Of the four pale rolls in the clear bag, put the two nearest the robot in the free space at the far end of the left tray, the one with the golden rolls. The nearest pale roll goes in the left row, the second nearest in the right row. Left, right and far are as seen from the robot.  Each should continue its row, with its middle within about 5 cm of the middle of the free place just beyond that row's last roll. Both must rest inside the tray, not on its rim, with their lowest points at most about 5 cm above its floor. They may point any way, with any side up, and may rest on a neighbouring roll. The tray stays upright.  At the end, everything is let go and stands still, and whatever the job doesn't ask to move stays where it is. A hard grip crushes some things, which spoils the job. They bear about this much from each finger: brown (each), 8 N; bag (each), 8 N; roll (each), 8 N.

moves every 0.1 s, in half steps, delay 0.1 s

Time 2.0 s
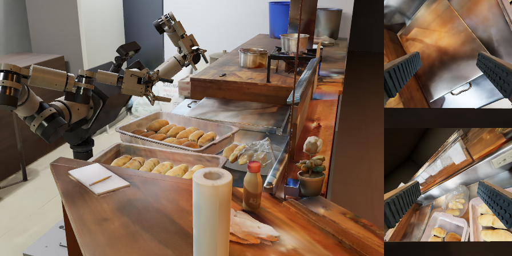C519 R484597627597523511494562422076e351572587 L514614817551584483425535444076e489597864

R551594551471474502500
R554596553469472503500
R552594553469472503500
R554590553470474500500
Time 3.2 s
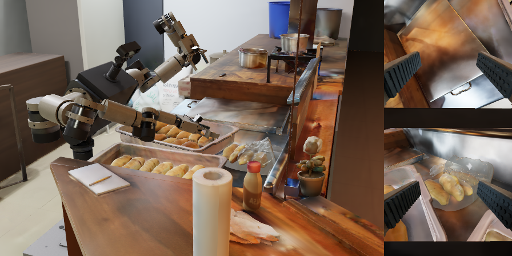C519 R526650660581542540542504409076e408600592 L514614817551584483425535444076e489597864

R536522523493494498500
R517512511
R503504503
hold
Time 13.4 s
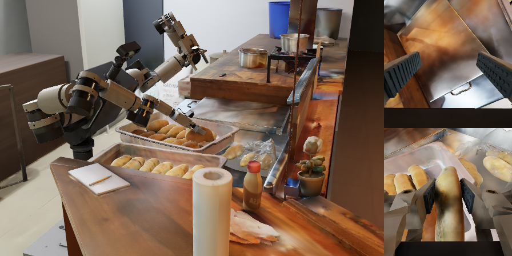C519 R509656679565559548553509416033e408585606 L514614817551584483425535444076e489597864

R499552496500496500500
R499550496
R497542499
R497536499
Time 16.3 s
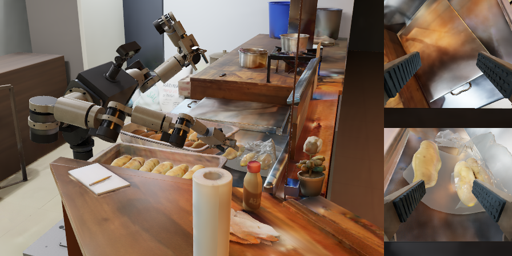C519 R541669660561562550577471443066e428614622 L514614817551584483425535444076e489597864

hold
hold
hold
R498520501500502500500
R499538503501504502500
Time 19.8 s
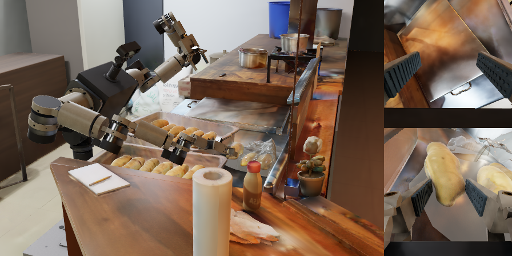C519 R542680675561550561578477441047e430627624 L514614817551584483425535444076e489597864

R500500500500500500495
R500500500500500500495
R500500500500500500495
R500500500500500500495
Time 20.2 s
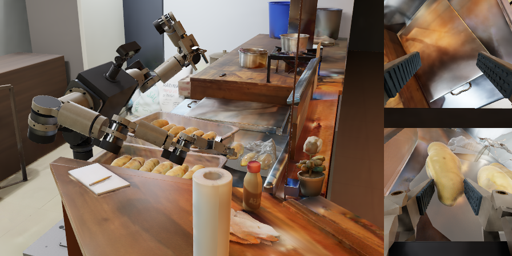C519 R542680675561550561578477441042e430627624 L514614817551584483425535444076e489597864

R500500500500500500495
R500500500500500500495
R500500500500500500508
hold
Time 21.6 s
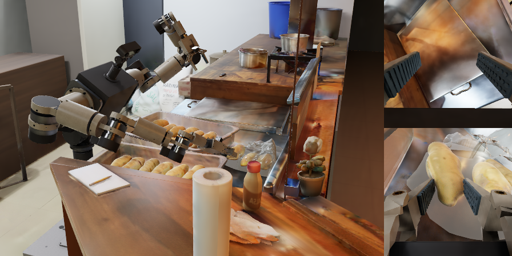C519 R542679671563553557575477438042e429623621 L514614817551584483425535444076e489597864

R496498478497510503500
R496500482497508503500
R496500484497506503500
R497500491499502503514
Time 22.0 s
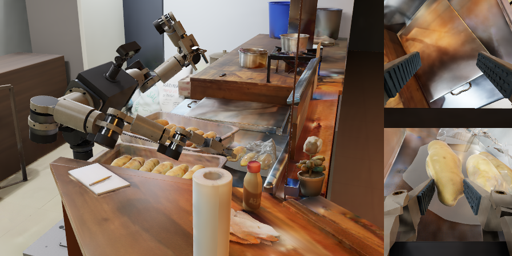C519 R541679667565557551572478434041e427618617 L514614817551584483425535444076e489597864

R499500498500500500514
R502500499499500498510
hold
hold
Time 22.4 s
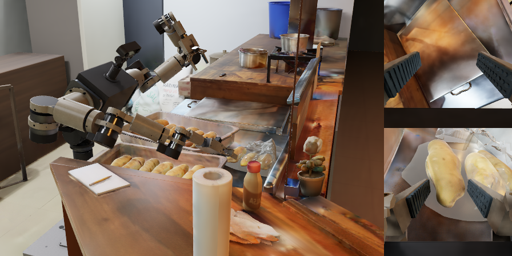C519 R541679666565556551572477434054e427618617 L514614817551584483425535444076e489597864

hold
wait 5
R503500501503500501515
R505500502503500501515
R507500508504500499510
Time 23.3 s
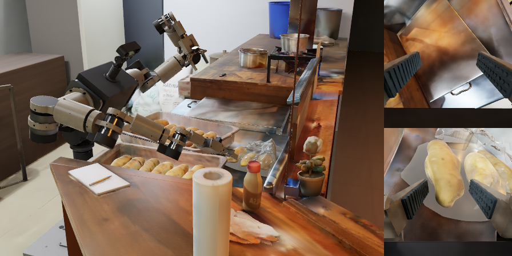C519 R542679666565556551572478434067e428619618 L514614817551584483425535444076e489597864

R510502511
R512504515504500500500
R512504521
R510504522
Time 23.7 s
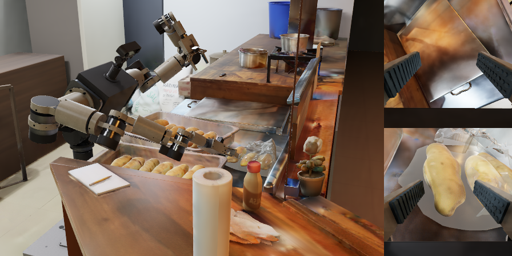C519 R544679669565554553571479433069e429622621 L514614817551584483425535444076e489597864

R510504522
R508504516
R505504513
R502502506502500499495
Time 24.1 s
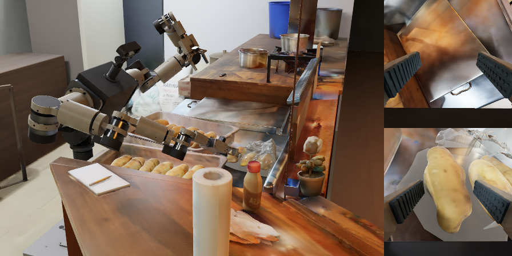C519 R546680673565554553571479433069e430624626 L514614817551584483425535444076e489597864

R501500502502500499495
R500500500501500502495
R500500500501500502495
R500500500500500500495
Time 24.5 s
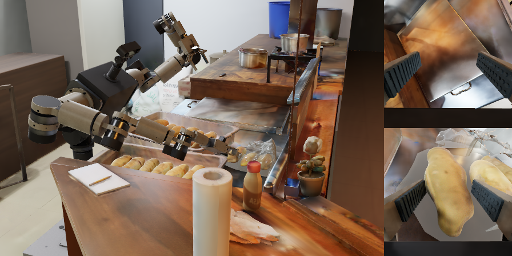C519 R546680673565554553571480433063e430625627 L514614817551584483425535444076e489597864

R500500500500498500495
R500498500500500500495
R501500502500500500495
R499498498500498500495
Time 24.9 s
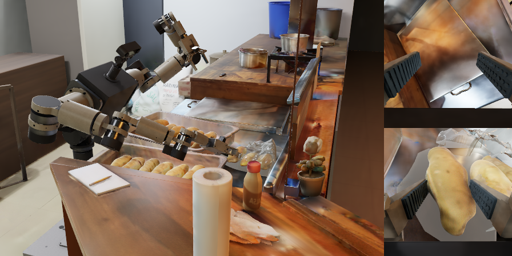C519 R546680673565554553572480433058e431625627 L514614817551584483425535444076e489597864

R500500500500500500495
R500500500500500500495
R500500500500500500495
R500500500500500500495
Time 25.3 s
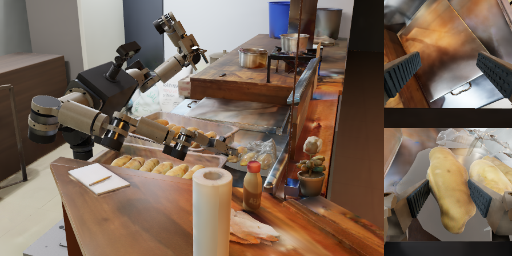C519 R546680673565554553572480433053e431625627 L514614817551584483425535444076e489597864

R500500500500500500495
R500500500500500500508
hold
hold
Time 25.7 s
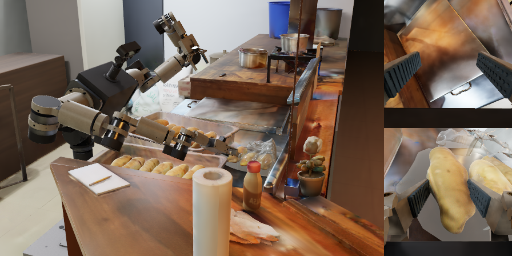C519 R546680673565554553572480433052e431625627 L514614817551584483425535444076e489597864

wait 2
R498502501
hold
R495500498500498500500
R492500496500496500500
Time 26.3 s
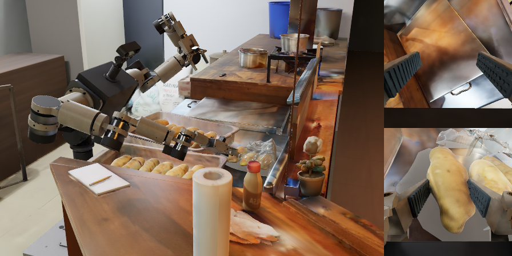C519 R545680673565554554572480434052e430625627 L514614817551584483425535444076e489597864

R490502497500494500500
R489502498500494500500
R490500497500494500500
R491500499
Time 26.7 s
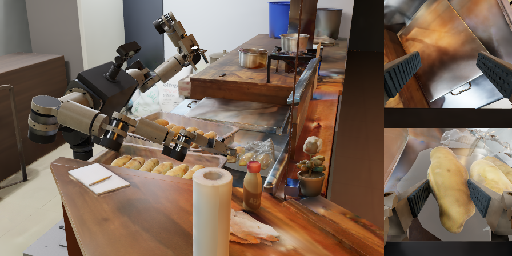C519 R543680673562554557575480437052e430625625 L514614817551584483425535444076e489597864

R496502500
R498500501
hold
hold
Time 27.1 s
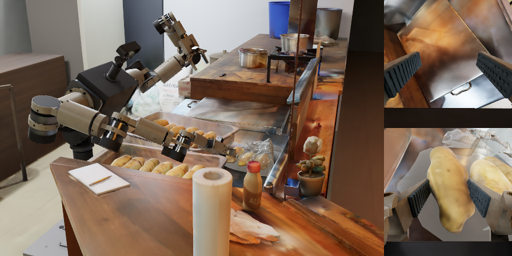C519 R543680673562554557575480437052e430625624 L514614817551584483425535444076e489597864

R499498498
R499496498
R495494491500498500500
R493494486500496500500
R493492481500496500500
R490490478
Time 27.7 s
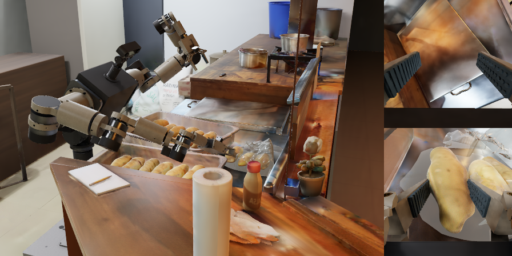C519 R541679670560554559577480439052e429624622 L514614817551584483425535444076e489597864

R492488477499496498500
R492484479
R493482481
R495478481500498500500
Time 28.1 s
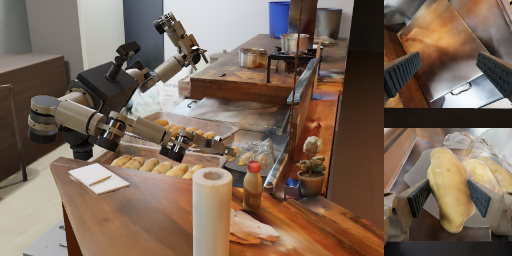C519 R539676666559554560578480441052e429622620 L514614817551584483425535444076e489597864

R497474486e499490503
R498470490
R499462492
R500456496500504500500
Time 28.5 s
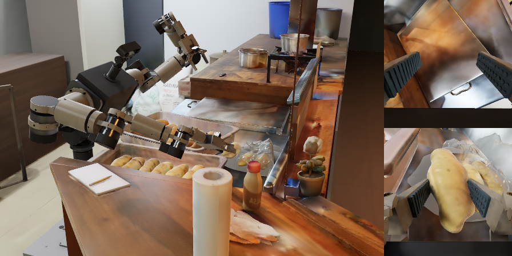C519 R539669663559554560579480442052e427617618 L514614817551584483425535444076e489597864

R501450502500508500500
R500444504500508500500
R496442512500506500500
R494444519500506500500
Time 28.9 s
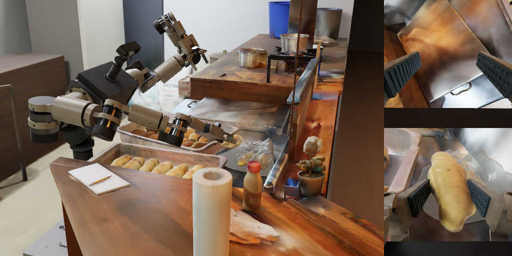C519 R538657665562554557575480437052e425608617 L514614817551584483425535444076e489597864

R493454526500506500500
R490462531500506500500
R484470538500506500500
R482476545499506498507
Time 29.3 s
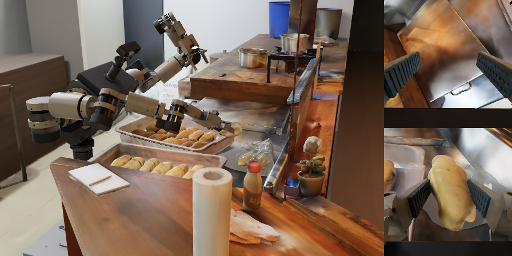C519 R536649672565554554572480434052e422598618 L514614817551584483425535444076e489597864

R482486549499506498500
R480494554500504500500
R477496560501504502500
R478496561
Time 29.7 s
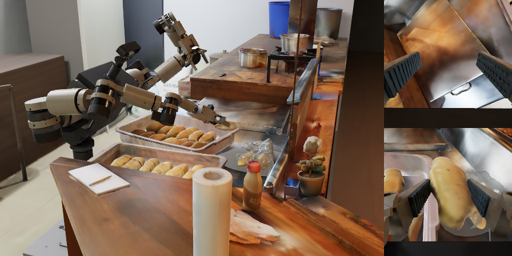C519 R532647683567554551569480430052e419591621 L514614817551584483425535444076e489597864

R476500562500504500500
R476504562
R480512554
R482520545500502500500
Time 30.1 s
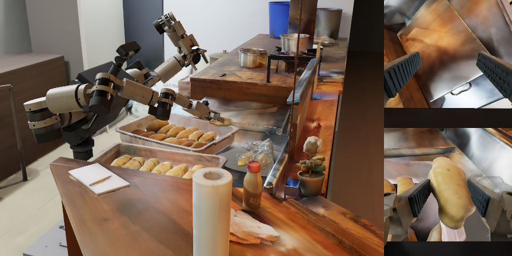C519 R528648696568554549567480429052e419588625 L514614817551584483425535444076e489597864

R487522533
R491522522
R495512510
R497504503
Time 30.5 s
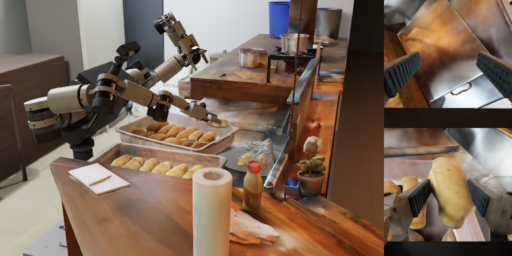C519 R526652701569554549567480428052e420589627 L514614817551584483425535444076e489597864

hold
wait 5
R501506502498496501500
R501514504494494502500
R502520506491492503500
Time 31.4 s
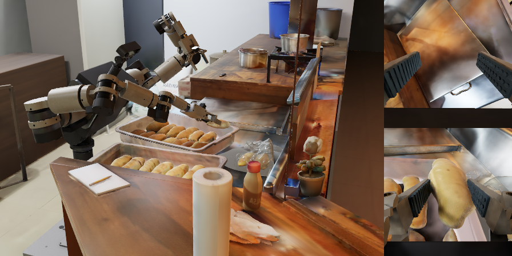C519 R526653701567556549569479431052e420590629 L514614817551584483425535444076e489597864

R503522508491490503500
R503522508491492503500
R503522508490490502500
R505522507490490502500
